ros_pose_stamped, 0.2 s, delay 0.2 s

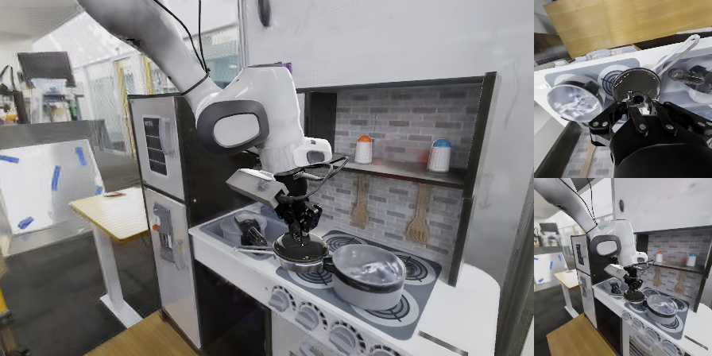R 636 -202 134, 24 -6 -97, 25 97 0, 30. Camera 196 -467 405, 75 60 -27, 62 -78 -2
pose: {position: {x: 0.6363, y: -0.2015, z: 0.1336}, orientation: {x: 0.126, y: 0.984, z: -0.015, w: 0.126}}
gripper: {position: 0.0304}

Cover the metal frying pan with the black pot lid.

pose: {position: {x: 0.6376, y: -0.2009, z: 0.1327}, orientation: {x: 0.125, y: 0.984, z: -0.015, w: 0.128}}
gripper: {position: 0.0001}
